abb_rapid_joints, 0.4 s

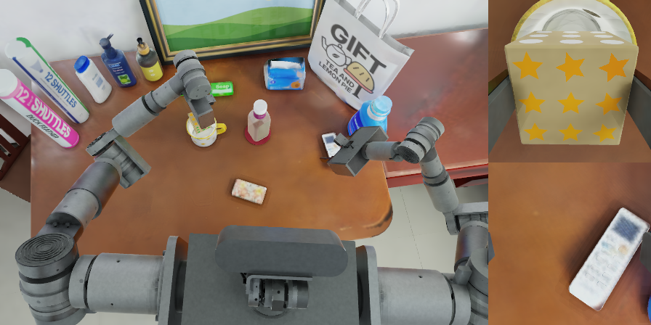R joints 137 -62 -117 -112 60 105 1, 408 -206 141, 32 38 -87, 76 -65 0, 78. L joints -135 -89 142 -93 -40 118 -4, 498 203 142, -1 0 -100, -86 -51 0, 52. Camera 4 39 1196, 32 2 -95, 5 -100 0
T_ROB_R: MoveAbsJ [137.4,-62.2,-116.7,-112.4,59.7,104.8,0.5], vmax, fine, tool0;
T_ROB_R: g_MoveTo 78.0;
T_ROB_L: MoveAbsJ [-135.0,-89.0,142.3,-93.4,-40.3,118.0,-3.9], vmax, fine, tool0;
T_ROB_L: g_MoveTo 52.0;

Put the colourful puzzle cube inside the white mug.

T_ROB_R: g_MoveTo 77.7;
T_ROB_L: MoveAbsJ [-133.7,-88.9,143.2,-92.9,-39.2,116.5,-3.5], vmax, fine, tool0;
T_ROB_L: g_MoveTo 11.3;
